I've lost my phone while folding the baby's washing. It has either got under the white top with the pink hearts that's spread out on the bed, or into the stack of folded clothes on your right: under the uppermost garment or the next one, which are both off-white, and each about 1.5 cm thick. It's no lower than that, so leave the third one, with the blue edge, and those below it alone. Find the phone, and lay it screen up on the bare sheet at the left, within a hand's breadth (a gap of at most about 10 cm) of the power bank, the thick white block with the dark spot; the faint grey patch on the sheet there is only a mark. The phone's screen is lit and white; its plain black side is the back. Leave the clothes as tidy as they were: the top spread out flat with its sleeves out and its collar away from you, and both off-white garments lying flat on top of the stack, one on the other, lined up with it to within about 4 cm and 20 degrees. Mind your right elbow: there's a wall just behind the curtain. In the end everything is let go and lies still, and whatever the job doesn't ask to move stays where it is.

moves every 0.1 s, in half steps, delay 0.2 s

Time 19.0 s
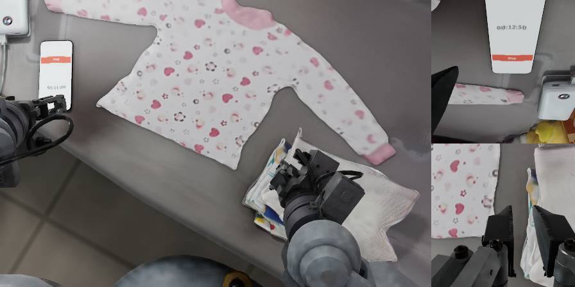C578 R528753296495582557583535456017e605711202 L413762327498587549400499497091e360657233

hold
hold
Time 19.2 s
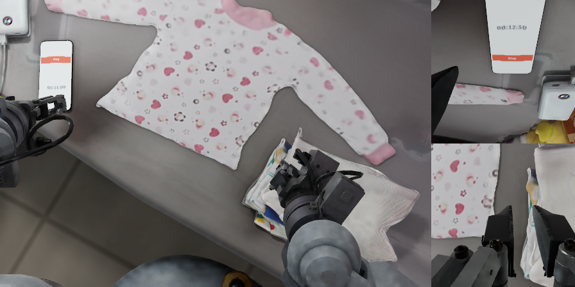C578 R528753296495582557583535456017e605711202 L413762327498587549400499497091e360657233

hold
hold
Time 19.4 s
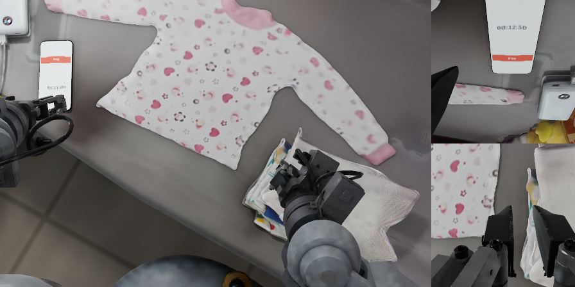C578 R528753296495582557583535456017e605711202 L413762327498587549400499497091e360657233

done
